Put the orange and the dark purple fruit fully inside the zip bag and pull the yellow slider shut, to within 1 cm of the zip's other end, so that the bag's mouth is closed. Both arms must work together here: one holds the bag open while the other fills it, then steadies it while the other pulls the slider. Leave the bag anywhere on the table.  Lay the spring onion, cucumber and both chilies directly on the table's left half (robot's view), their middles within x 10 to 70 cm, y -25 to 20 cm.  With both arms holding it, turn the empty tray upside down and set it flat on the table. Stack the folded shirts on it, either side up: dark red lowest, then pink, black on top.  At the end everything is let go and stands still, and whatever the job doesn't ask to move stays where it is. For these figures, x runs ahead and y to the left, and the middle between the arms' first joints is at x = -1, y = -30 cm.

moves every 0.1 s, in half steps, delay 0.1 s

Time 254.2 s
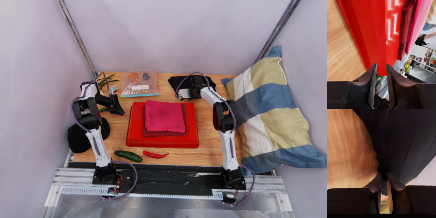C558 R563750437492587548486451586009 L445726384584554501554416494019

R496362482517500504491
R495320483523500503491
R495330493526502504491
R494314496532502503491
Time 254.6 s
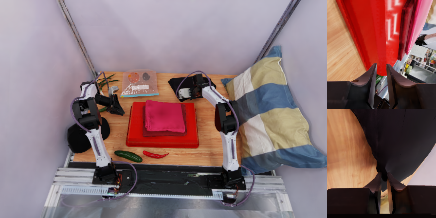C558 R564742434491587548486451586009 L445726384584554501554416494019

R495356498527502501491
R490342493527502501491
R483316492532502503491
R482328495532502503491
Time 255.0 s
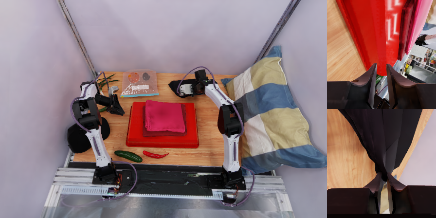C558 R564731433491585551487448584009 L445726384584554501554416494019

R483336505534502503491
R486356513534504503491
R482336508538504503491
R484346507537506504491
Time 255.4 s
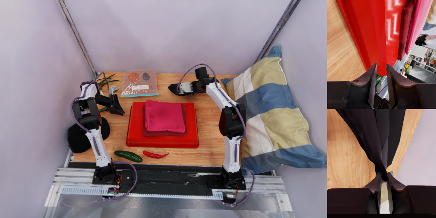C558 R562724431489584553486446583009 L445726384584554501554416494019

R484346507537504504491
R486354513537504504491
R484322507544506505491
R485330506541506504491
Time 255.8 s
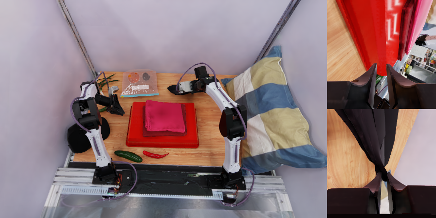C558 R561720430489583555486444582009 L445726384584554501554416494019

R486336508541506504491
R490346511539506505491
R481322502544506507491
R484334503542506506491
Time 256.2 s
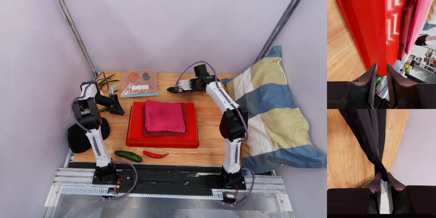C558 R559714430488581558486441580009 L445726384584554501554416494019

R484336503541506504491
R489346505539506505491
R482320499544506507491
R486330498542508506491
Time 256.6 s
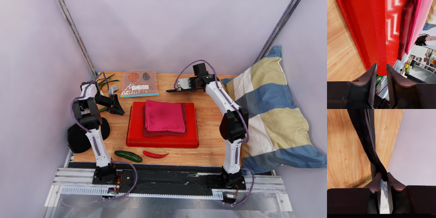C558 R557709429488579560486438578009 L445726384584554501554416494019

R487334499542506506491
R492344501540506506491
R475330487544508507491
R478338490543510507491
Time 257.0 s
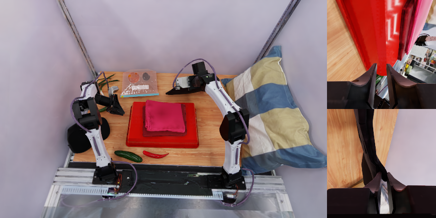C558 R555704429488577563486436576009 L445726384584554501554416494019

R479342492543510507491
R489348496541508508491
R505358502538510507491
R484332489545512508491
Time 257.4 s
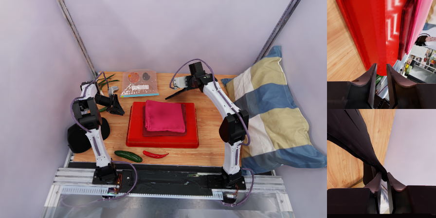C558 R551701427487575564486434574009 L445726384584554501554416494019

R484334489545512508491
R484342489543510507491
R470356481541510508491
R458368475541514508491
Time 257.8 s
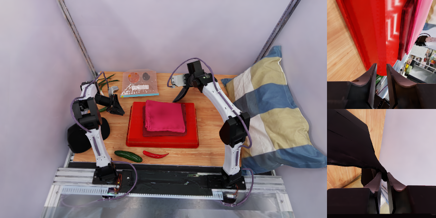C558 R548693426488570570487429569009 L445726384584554501554416494019

R455376472538514507491
R438372464542514510491
R437370460542516512491
R450370465542518512491
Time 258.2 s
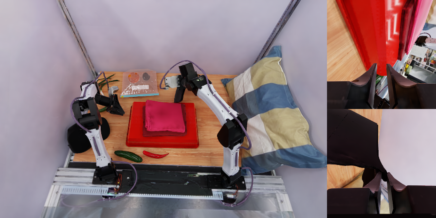C558 R539690421491567574487426566009 L445726384584554501554416494019

R449368463543520514491
R448368462544520516491
R459376466541520515491
R451384463541520515491
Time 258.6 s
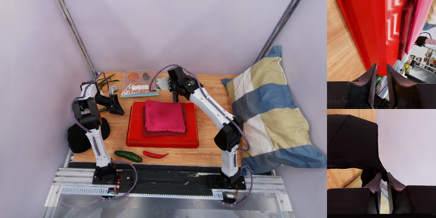C558 R528683415493560579488420560009 L445726384584554501554416494019

R453392464539522514491
R456400469536522513491
R473418479531520510491
R483438481525518507491
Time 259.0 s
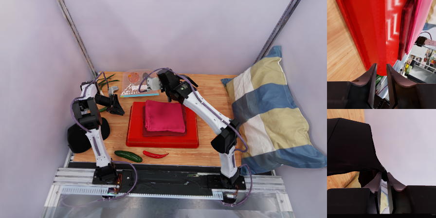C558 R518674410493551586493414550009 L445726384584554501554416494019

R493450484519518505491
R488446483520518506491
R486444482520514506491
R487446481520514506491
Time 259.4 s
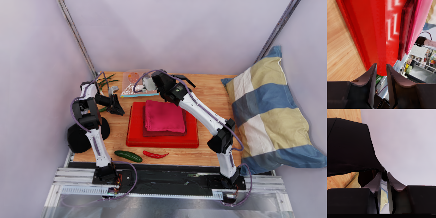C558 R514672408496548588495412547009 L445726384584554501554416494019

R495448483518514507491
R495446485518514507491
R495448485518512507491
R495448485518512505491
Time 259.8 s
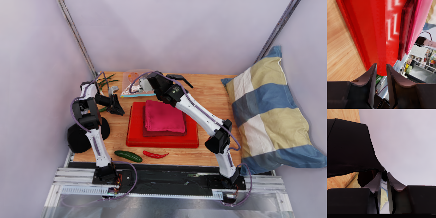C558 R511671407498545589496411545009 L445726384584554501554416494019

R498452486518512505491
R502452490516512506491
R509456492514510507491
R510456493514510507491
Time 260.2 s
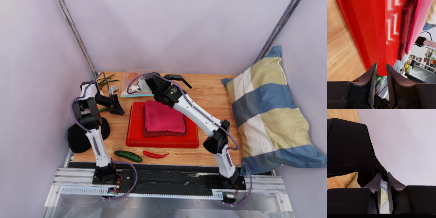C558 R509670406498544590496410544009 L445726384584554501554416494019

R510456493514510507491
R510456493514510507491
R510458493514508507491
R506466493511506506491
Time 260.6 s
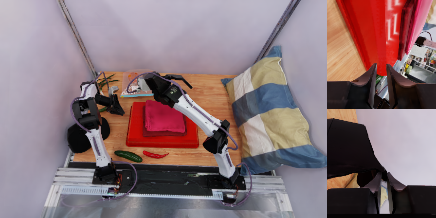C558 R510669405500542591498409542009 L445726384584554501554416494019

R505474496509504505491
R503478497506502504491
R504482498504500505491
R504484498
